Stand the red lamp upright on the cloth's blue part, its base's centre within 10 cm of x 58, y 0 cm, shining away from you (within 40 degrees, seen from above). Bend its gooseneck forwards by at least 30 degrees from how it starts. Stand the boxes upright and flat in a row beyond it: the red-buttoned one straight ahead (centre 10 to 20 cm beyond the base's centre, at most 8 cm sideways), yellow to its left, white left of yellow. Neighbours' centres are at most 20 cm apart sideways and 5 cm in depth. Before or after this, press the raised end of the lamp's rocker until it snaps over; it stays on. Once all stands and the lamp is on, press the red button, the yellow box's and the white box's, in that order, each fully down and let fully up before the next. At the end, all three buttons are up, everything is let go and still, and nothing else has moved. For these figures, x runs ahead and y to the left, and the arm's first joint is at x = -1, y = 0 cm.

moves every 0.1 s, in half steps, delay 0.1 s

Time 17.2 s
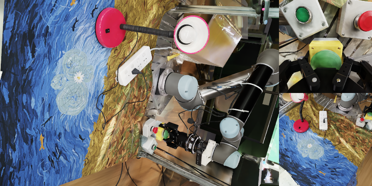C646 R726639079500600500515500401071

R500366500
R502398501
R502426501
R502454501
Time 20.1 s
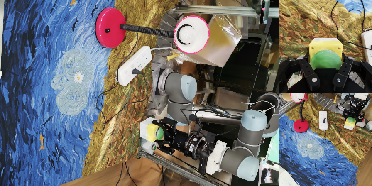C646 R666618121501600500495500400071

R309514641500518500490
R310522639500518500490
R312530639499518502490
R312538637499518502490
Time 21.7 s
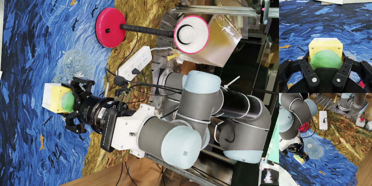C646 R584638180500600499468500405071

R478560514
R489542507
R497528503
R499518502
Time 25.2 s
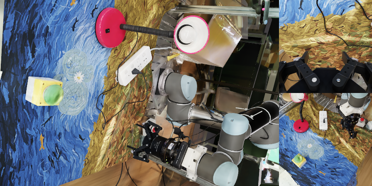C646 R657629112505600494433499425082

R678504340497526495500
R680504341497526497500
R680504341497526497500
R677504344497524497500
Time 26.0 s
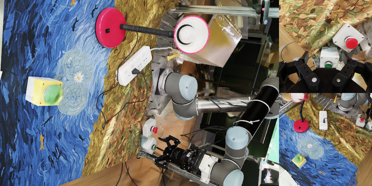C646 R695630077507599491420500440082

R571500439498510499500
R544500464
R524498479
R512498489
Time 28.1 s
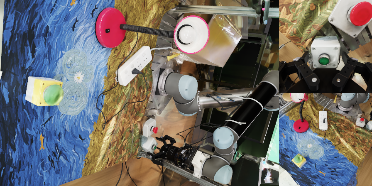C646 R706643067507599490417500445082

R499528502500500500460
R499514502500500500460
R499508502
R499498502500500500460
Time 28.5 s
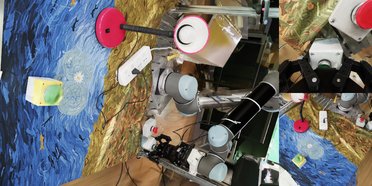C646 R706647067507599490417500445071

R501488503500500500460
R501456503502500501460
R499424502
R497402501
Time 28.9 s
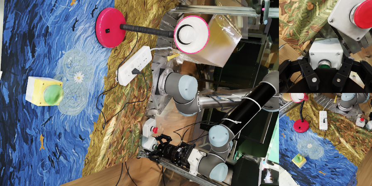C646 R706645068507599490417500445071

R500392500
R500410500
R500432500
R500456500
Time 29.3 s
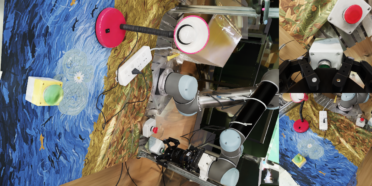C646 R706633067507599490417500445071

R499474502
R499486502
R499492502
R497496501
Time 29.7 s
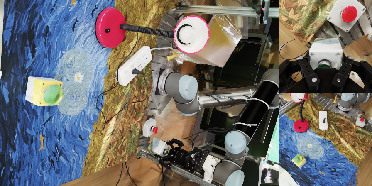C646 R707631067507599490417500445071

hold
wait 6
R495498503
R489494507
R460480525498496499490
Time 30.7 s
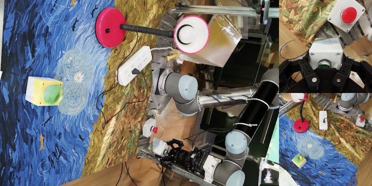C646 R706630068507599490417500445071

R433468543498492499490
R395454568498486499490
R363446587500480500490
R339446602500478500490
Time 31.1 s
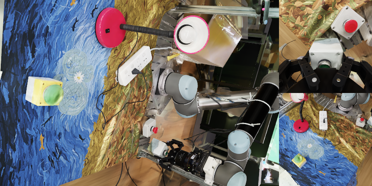C646 R699627072507599490418500442071

R325450614500476500490
R314460621500474500490
R310468626500474500490
R307478627500474500490
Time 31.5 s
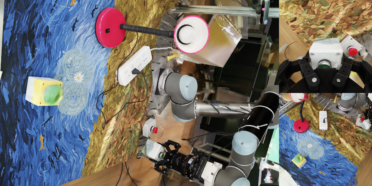C646 R675620087508599491425500433071

R305484629500474500490
R305494629500474500490
R305500629500474500490
R306512627500474500490
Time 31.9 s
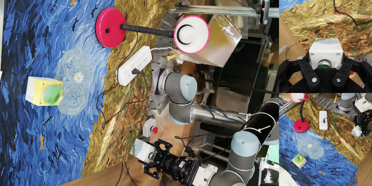C646 R654618100509599492432500427071

R306520627500474500490
R304528626500474500490
R306536627500474500490
R306540627500472500490
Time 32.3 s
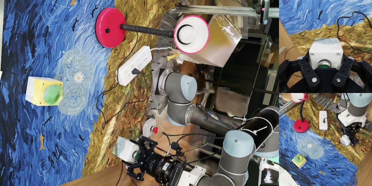C646 R628621117510599493442500419071

R306544625500472500490
R306546625500474500490
R306546625500474500490
R309548624500474500490
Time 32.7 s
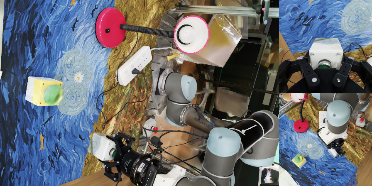C646 R604626132511599494451500413071

R309548624500474500490
R317554618500474500490
R328562611500476500490
R363578589500482500490
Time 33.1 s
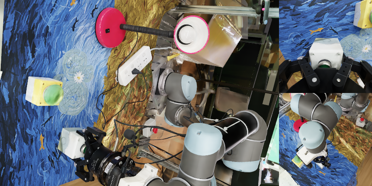C646 R584631145511599495460500408071

R397594569500486500490
R435588543500492500490
R462580525
R478560514
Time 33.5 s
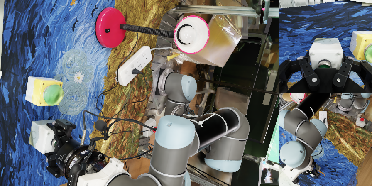C646 R570640154512599496466500406071

R489542507
R497528503
R500518500
R500510500500498500514
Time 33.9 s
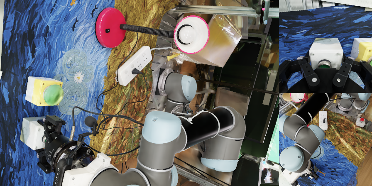C646 R568646155511599496466500406071

R500506500500498500512
R500504500500500500512
R501504498500500500512
R501502498500500500510
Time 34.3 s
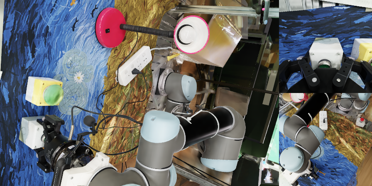C646 R568647155511599496467500406078

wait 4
R500492500
R500484500
R500448500
R500414500
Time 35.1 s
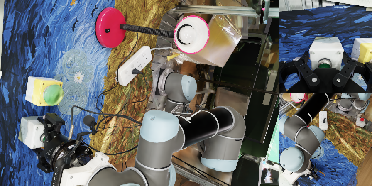C646 R568647155512599496467500406082

R518386491
R535368484500498500500
R578390463501494503500
R617416447501490503500
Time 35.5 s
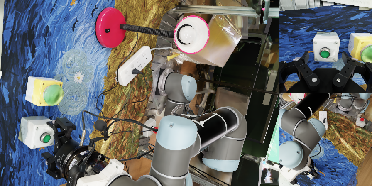C646 R570636154512599496467500406082

R654448430501488504500
R679474419501486504500
R696488414500484506500
R706498409500484506500
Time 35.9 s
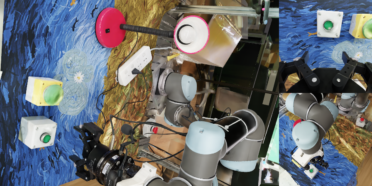C646 R590628145511599497472500404082

R708502407500482506500
R711504406500482506500
R711506406500482506500
R711506406502484507500
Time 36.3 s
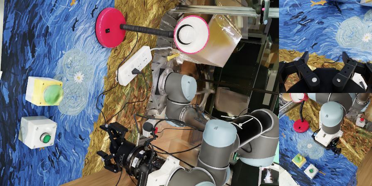C646 R615628134508600497479499402082

R711506406502484507500
R711506406502484507500
R710506408503484505500
R710506408501484504500
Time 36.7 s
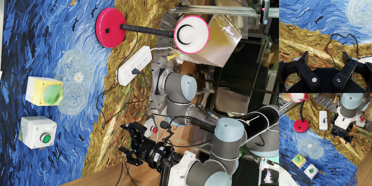C646 R640628122506600499485500401082

R710506408501484504500
R710508408501484504500
R710508408501484504500
R710508408500484506500
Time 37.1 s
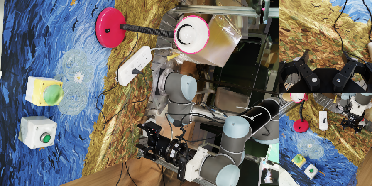C646 R662629113504600499491500400082

R707508411500484506500
R703508412500484506500
R677506425501486504500
R655506434501488504500
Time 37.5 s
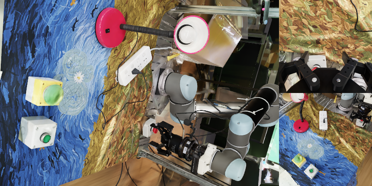C646 R687629101502600500498500400082

R613504453501490503500
R580502468501494503500
R548502482
R527500490
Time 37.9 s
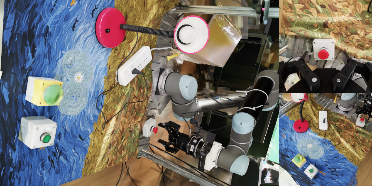C646 R702630095500600500502500400082

R514500496
R507500498
R504500499
hold
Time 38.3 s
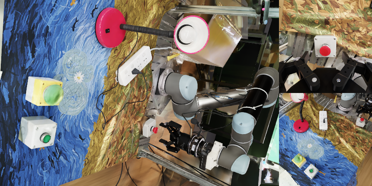C646 R704630094500600500503500400082

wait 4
R500508500
R500516500
R500546500
R500572500500498500500
R500594500
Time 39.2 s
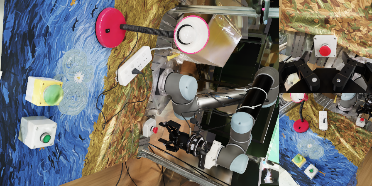C646 R705633094500600500503500400082

R500606500
R500590500
R500572500
R500546500500500500460
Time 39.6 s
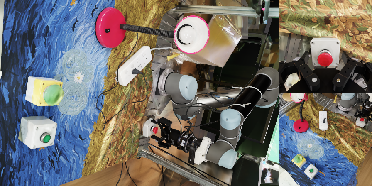C646 R705644094500600500503500400082

R498526499500500500460
R498514499500500500460
R498506499
R498496499500500500460
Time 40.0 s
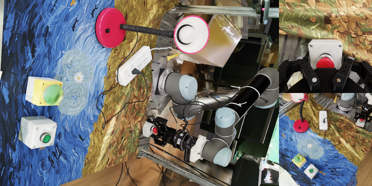C646 R705648094500600500503500400071

R500490500500500500460
R500458500500500500460
R500428500
R498404499
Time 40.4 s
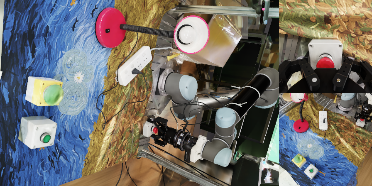C646 R705645094500600500503500400071

R498394499
R498410499
R498430499
R498456499
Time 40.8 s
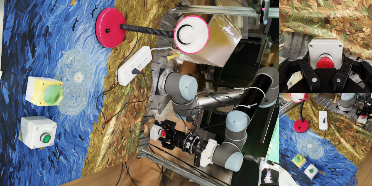C646 R705634094500600500503500400071

R498474499
R498486499
R498492499
R498494499
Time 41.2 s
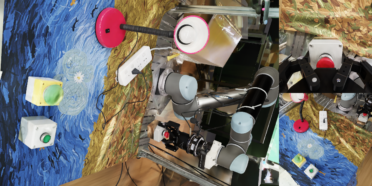C646 R705631094500600500503500400071

R498496499
hold
hold
hold
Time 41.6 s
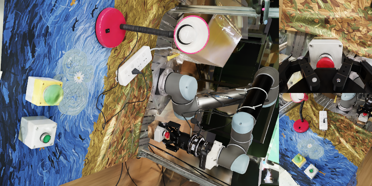C646 R705630094500600500503500400071

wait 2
R494500504
R490498511
R462492538500504500490
R439486564500506500490
R406476597500510500490
R380470624501512498490
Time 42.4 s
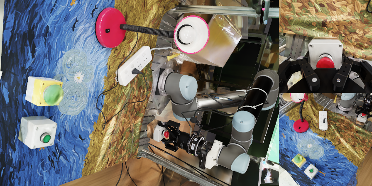C646 R701630098500600500502500400071

R361464645501514498490
R350462658501514498490
R345460665498514499490
R342460669500514500490
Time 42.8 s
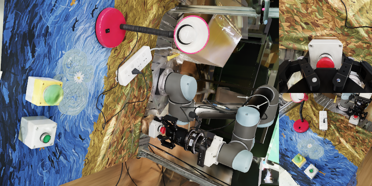C646 R683625116500600500496500400071

R343466673500516500490
R344472675500516500490
R347484681500516500490
R350494684500518500490
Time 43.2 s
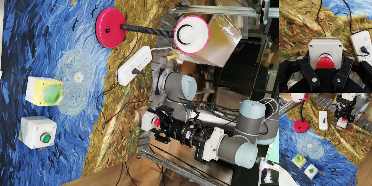C646 R664621136500600500490500401071

R357510688500518500490
R362524690500520500490
R367536694500520500490
R369544695500522500490
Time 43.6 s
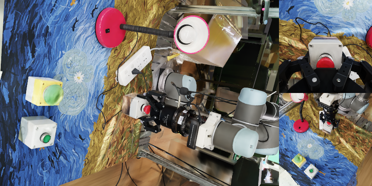C646 R646622158500600500482500402071

R370550693500522500490
R368552692500520500490
R360550683500518500490
R352550678500516500490
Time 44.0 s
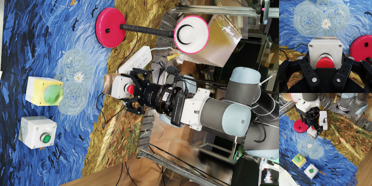C646 R632626179500600500474500403071

R336544662500514500490
R325542650500512500490
R319542629500508500490
R321544611500506500490
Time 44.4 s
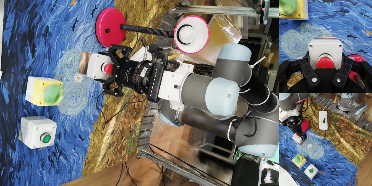C646 R610632201500600500468500405071

R352564583
R383584558
R423584533
R454580518
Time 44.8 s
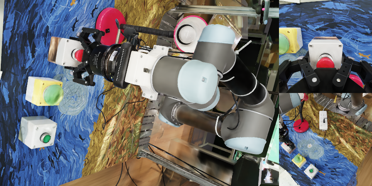C646 R593639211500600500467500406071

R476560509
R488544504
R496530501
R499520497
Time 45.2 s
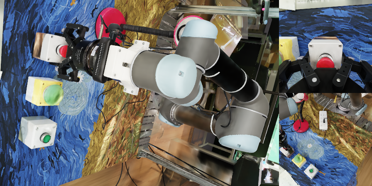C646 R590646212500600500467500406071

R499514497498500499514
R499508497498500499512
R499506497498500499512
R501506498498500499512
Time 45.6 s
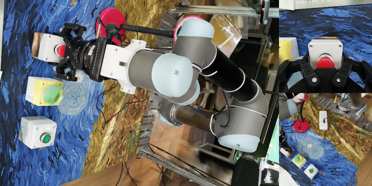C646 R590647212500600500467500406072

R501504498501500498510
hold
hold
hold
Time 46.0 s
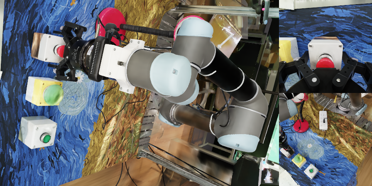C646 R590648212500600500467500406082

hold
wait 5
R499490502
R499480502
R501440503
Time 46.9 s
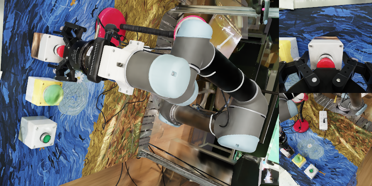C646 R590647212501600500467500406082

R502404501
R527386503499494497500
R549380504499490496500
R601418508497478489460
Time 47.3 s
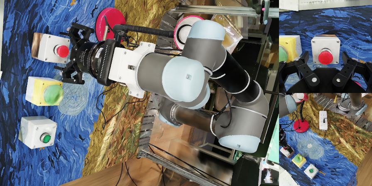C646 R591639212501600500467500405082

R645456513498470482460
R685496516498460476460
R714526517497454472490
R726540519495452471460
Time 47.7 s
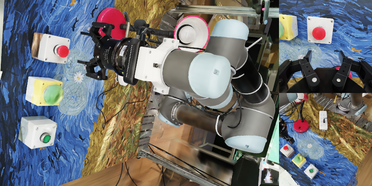C646 R609632213509600500481502402055

R730546518495450471460
R707544517496456473460
R683538515497462478460
R636528510498472482470
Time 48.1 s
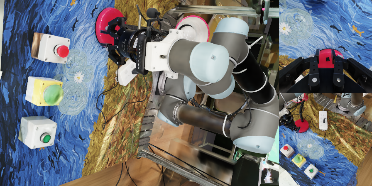C646 R632637215520598501499501400024

R595520507498480487484
R558512505498488493500
R533506503499492496500
R518502502
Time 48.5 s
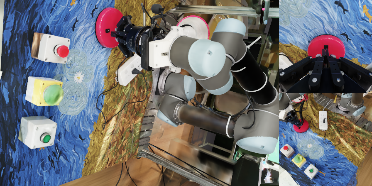C646 R646640216526597502509500400000

R510500501
R506500502
hold
hold
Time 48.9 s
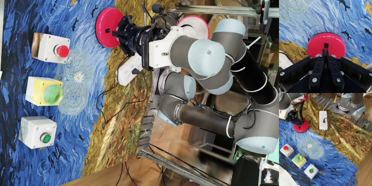C646 R647640216526596502510500400000

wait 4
R498506499
R498512499
R500528500
R500544500
R500546500
R500542500
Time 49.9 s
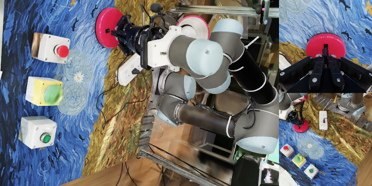C646 R647643216526597503510500400000

R501534498
R501528498
R501524498
R501522498
